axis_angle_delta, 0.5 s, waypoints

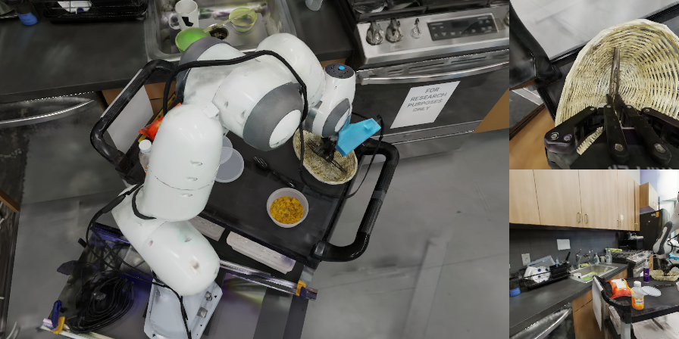R 465 -297 36, -7 -10 -99, -80 59 0, 11. Camera -230 -234 1078, 49 12 -86, 24 -97 0

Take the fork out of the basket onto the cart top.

position: -0.1 0.4 5.9; rotation: 0.50 0.24 -0.83 0.8; gripper: 0.0
